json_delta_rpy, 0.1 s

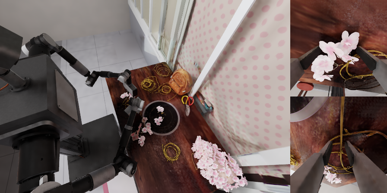R 421 10 26, 13 24 -96, -91 -36 -21, 24. L 436 163 20, -2 -2 -100, 27 -96 1, 73. Camera 315 -433 971, 21 48 -85, 92 -40 0

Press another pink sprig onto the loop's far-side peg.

{"right": {"position": {"x": -0.4, "y": 0.5, "z": 5.1}}, "left": {"position": {"x": -1.3, "y": -0.9, "z": 2.1}}}
